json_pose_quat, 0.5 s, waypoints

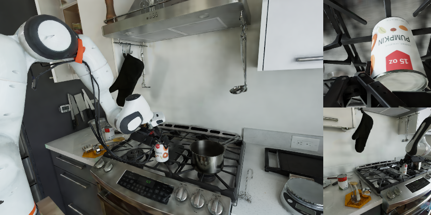R 608 -39 128, 46 -2 -89, 4 100 0, 75. Camera -3 -559 546, 75 61 -24, 62 -78 -7
{"arm": {"position": [0.608, -0.039, 0.128], "rotation": [0.237, 0.021, 0.971, -0.004], "gripper": 0.075}}

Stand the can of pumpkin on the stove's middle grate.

{"arm": {"position": [0.612, -0.040, 0.125], "rotation": [0.242, 0.020, 0.970, -0.005], "gripper": 0.034}}
